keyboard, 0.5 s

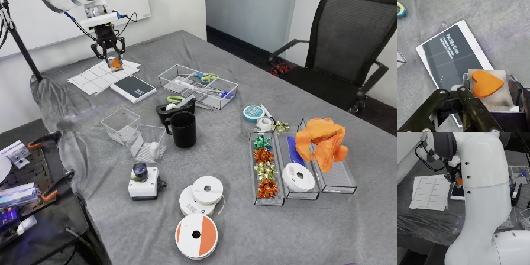R -379 481 971, 18 91 -36, -96 9 -25, 50. Camera 611, -4 68 74, 100 6 0

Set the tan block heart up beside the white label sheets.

> d29 f1 w51 i19 e6 j4 x40
